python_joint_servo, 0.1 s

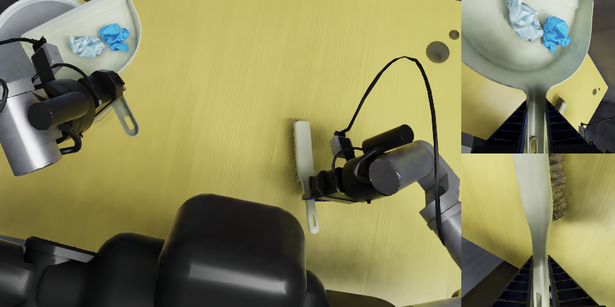R joints -31 -65 40 -110 -90 71 -61, 250 -166 94, -12 48 -87, 9 -87 -49, 22. L joints -8 103 22 -143 93 69 -19, 333 233 359, 50 -13 -86, 61 -65 45, 26. Camera 80 -23 1300, 19 4 -98, 19 -98 0
right.servo_j([-0.538, -1.126, 0.692, -1.912, -1.576, 1.237, -1.069])
right.gripper.move(0.022)
left.servo_j([-0.142, 1.796, 0.389, -2.492, 1.632, 1.213, -0.329])
left.gripper.move(0.026)

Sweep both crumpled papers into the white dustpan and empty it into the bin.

right.gripper.move(0.000)
left.servo_j([-0.148, 1.913, 0.374, -2.469, 1.629, 1.179, -0.501])
left.gripper.move(0.000)
